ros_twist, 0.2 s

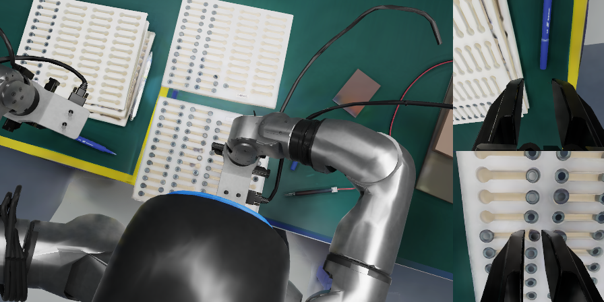R 169 4 14, -26 -1 -97, -6 100 0, 14. L 165 338 107, 0 10 -100, -99 11 1, 24. Camera 100 5 688, 16 5 -99, 28 -96 0

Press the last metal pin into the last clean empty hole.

right_twist: {linear: {x: -0.012, y: -0.008, z: 0.042}, angular: {x: 0.00, y: 0.03, z: 0.00}}
right_gripper: {position: 0.014}
left_twist: {linear: {x: 0.000, y: 0.000, z: 0.000}, angular: {x: 0.00, y: 0.00, z: 0.00}}
left_gripper: {position: 0.024}
